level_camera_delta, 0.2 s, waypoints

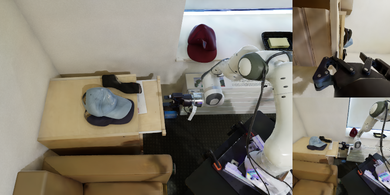R 99 1193 589, -100 -1 -5, 1 -100 0, 88. Camera 1196, 0 89 46, 100 0 0

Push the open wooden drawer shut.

R449506501500500498499
